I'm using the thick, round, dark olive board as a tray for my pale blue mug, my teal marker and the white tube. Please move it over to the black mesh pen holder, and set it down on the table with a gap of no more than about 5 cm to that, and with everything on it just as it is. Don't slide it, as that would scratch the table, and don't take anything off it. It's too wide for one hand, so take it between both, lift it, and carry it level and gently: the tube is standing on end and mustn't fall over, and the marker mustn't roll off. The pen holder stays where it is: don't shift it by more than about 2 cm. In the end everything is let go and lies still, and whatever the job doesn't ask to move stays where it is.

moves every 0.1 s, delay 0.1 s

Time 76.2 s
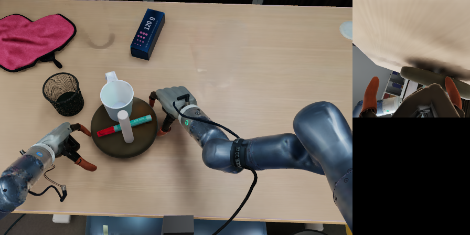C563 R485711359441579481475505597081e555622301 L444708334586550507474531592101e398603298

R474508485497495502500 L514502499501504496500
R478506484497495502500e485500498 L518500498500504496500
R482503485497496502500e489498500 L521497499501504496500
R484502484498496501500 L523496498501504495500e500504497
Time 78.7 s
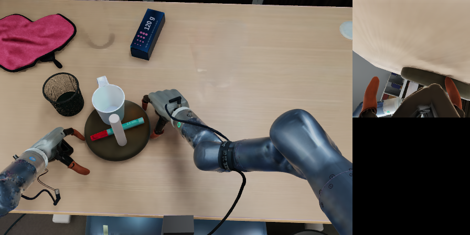C563 R482715358442578478473506596081e549622301 L440711333586550508474531591101e395604294

R518476509501501500519 L482478496
R523468509501501500519 L478468494
R527463513501502500511 L475463493
R527463512 L475463493
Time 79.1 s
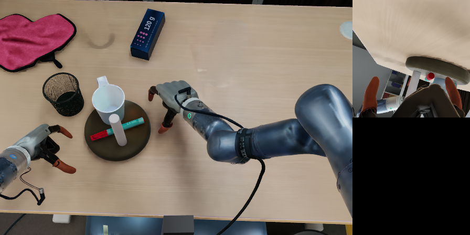C563 R488705360442578478472506596093e557614306 L433702331586550508474531591101e390595292

R520472509 L481473495
R514482507 L487482497
R506493502 L496492498
R503498501 L499497499
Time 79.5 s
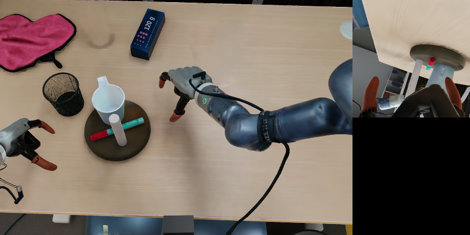C563 R495695363442579479473505596093e564604310 L426692329586551508473531591101e387584289

hold
hold
hold
hold
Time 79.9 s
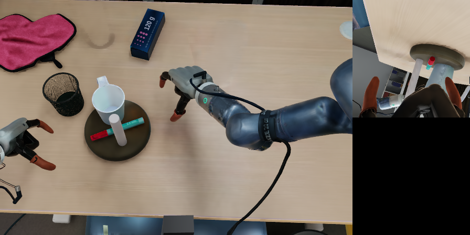C563 R495695363442578479473506596093e565604310 L426692329586551508473531591101e387583289

hold
hold
hold
hold
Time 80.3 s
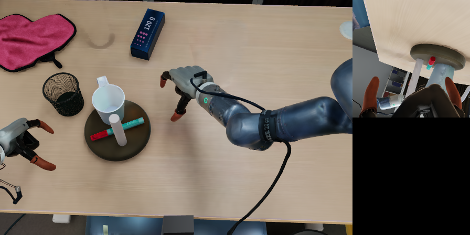C563 R495695363442579479473505596093e565604310 L426692329586551508473531591101e387583289

hold
hold
hold
hold
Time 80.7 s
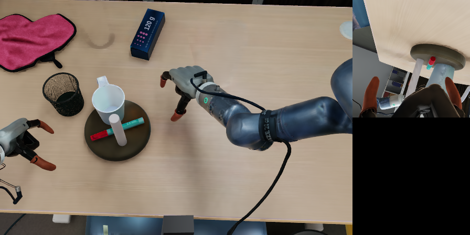C563 R495695363442579479473505596093e565604310 L426692329586551508473531591101e387583289

hold
hold
hold
hold
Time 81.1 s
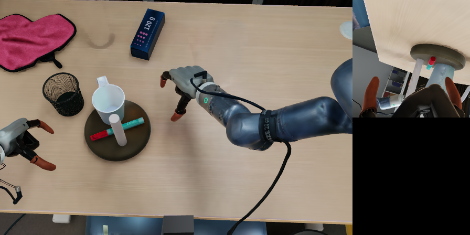C563 R495695363442579479473505596093e565604310 L426692329586551508473531591101e387583289

done
